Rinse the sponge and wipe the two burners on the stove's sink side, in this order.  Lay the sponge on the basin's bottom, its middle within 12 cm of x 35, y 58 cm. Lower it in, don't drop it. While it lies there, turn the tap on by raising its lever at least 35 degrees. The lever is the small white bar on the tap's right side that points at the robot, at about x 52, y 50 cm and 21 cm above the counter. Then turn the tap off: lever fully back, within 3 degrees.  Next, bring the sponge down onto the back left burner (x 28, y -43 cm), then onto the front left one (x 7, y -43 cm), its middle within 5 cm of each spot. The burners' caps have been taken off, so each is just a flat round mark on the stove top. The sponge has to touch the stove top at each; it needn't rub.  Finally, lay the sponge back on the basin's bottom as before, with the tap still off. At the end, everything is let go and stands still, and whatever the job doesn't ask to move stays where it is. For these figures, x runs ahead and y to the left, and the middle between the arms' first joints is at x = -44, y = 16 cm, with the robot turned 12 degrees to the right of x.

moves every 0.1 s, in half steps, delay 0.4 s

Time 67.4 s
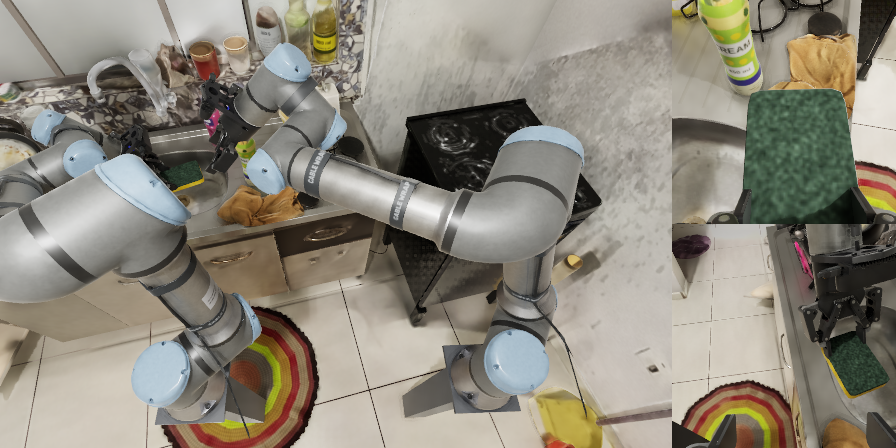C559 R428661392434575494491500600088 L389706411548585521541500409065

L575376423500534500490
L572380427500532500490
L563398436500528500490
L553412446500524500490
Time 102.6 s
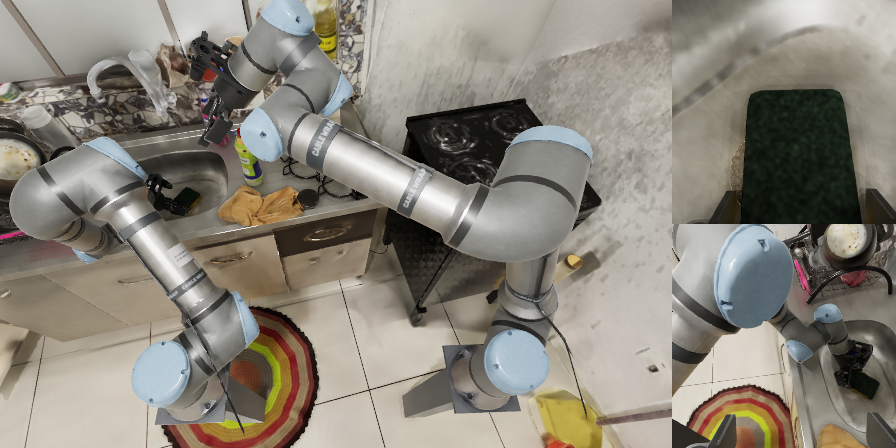C559 R430641393433574493490500600088 L355791447527585545586499449087

L480338469
L482348471
L483360474
L487384478
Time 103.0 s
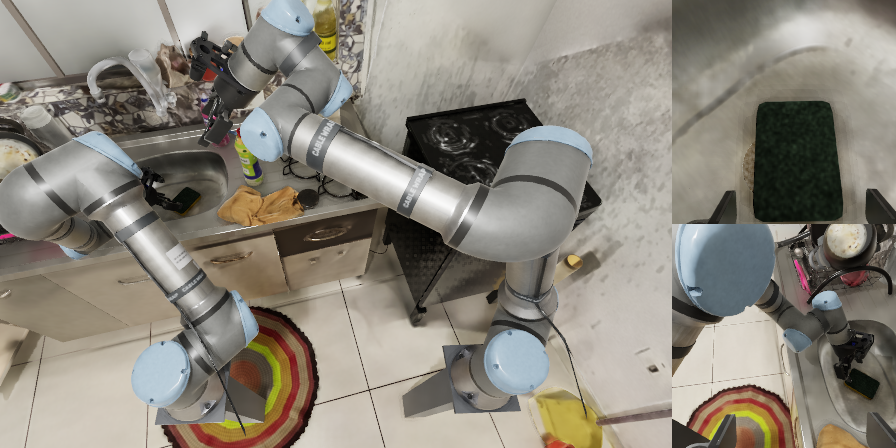C559 R430641393433574493490500600088 L353778444527585545586499449087

L490402483
L493432489
L497456494
L499474496
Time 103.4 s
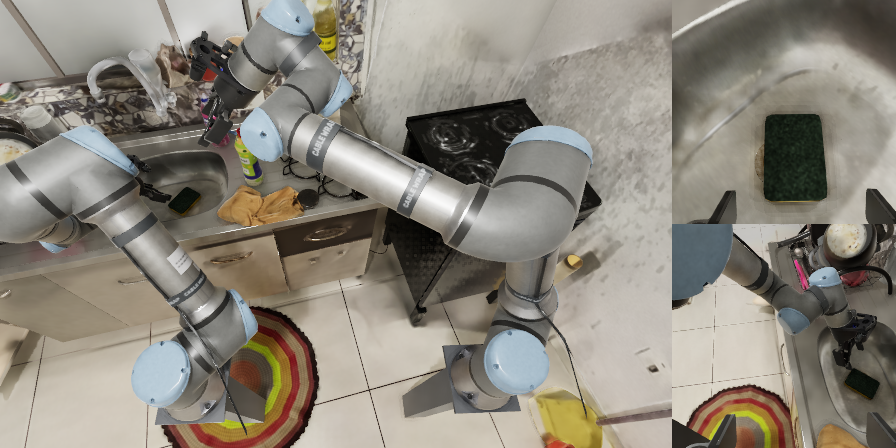C559 R430641393433574493490500600088 L351760441527585545586499449087

L498484498
L500490500
L500492500
L500494502
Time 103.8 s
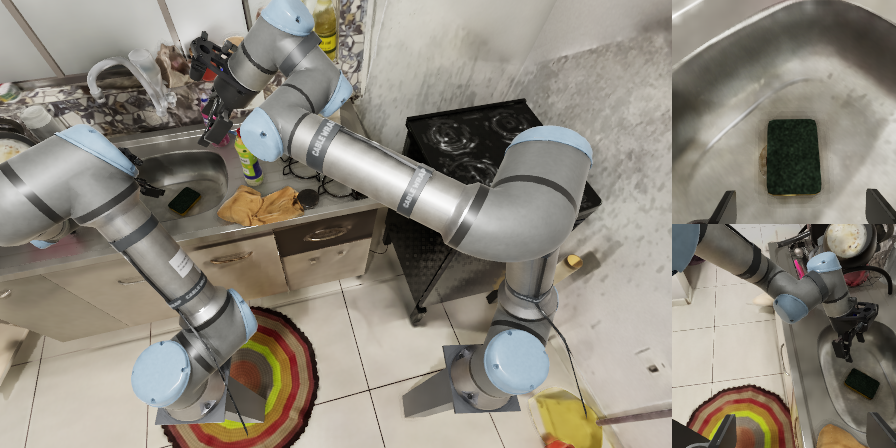C559 R430641393433574493490500600088 L350752439527585545586499449087

L500496502
hold
hold
hold
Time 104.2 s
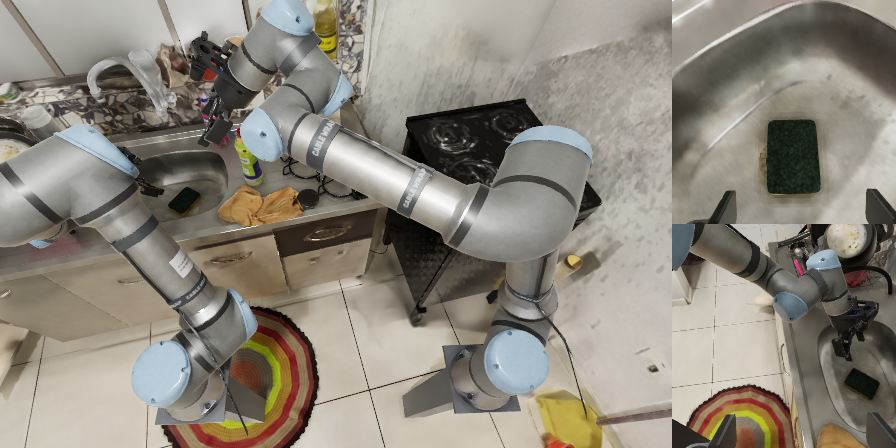C559 R430641393433574493490500600088 L350751439527585545586499449087

hold
hold
hold
hold
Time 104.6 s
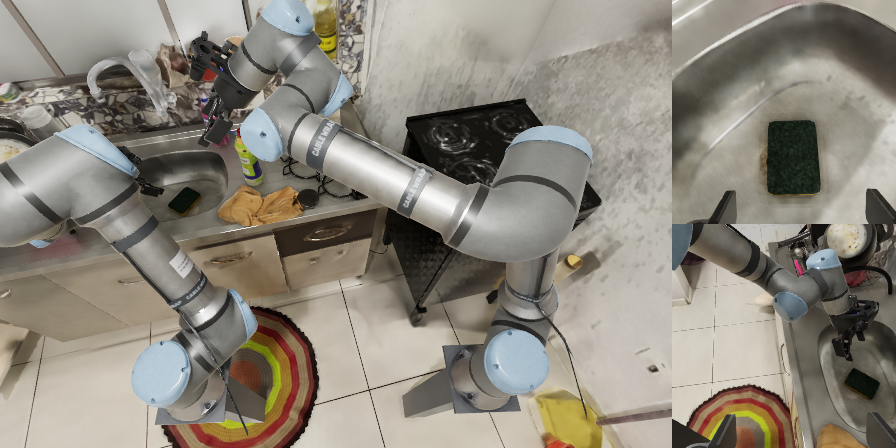C559 R430641393433574493490500600088 L350750439527585545586499449087

hold
hold
hold
hold
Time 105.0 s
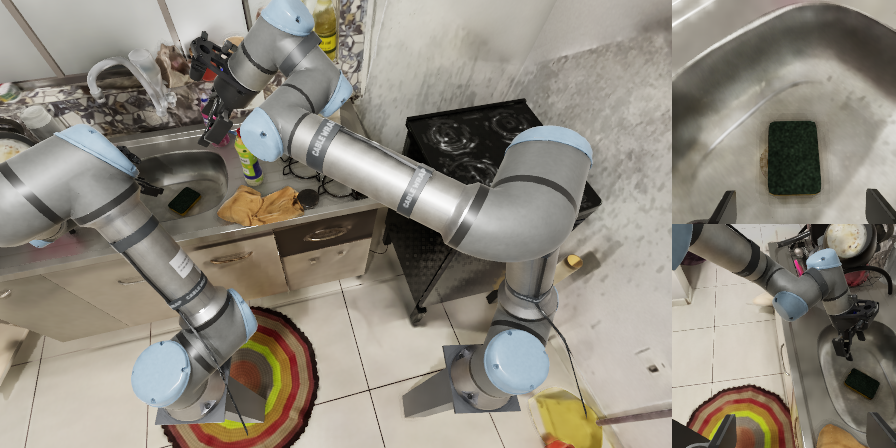C559 R430641393433574493490500600088 L350750439527585545586500449087

hold
hold
hold
hold
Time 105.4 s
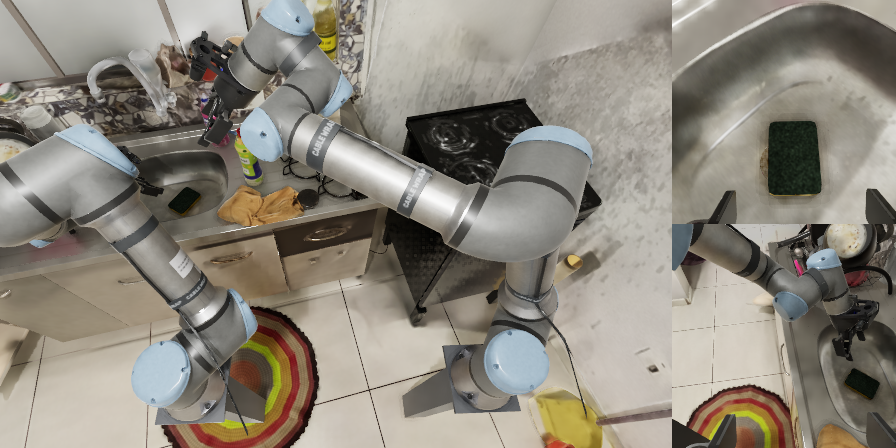C559 R430641393433574493490500600088 L350750439527585545586500449087

done
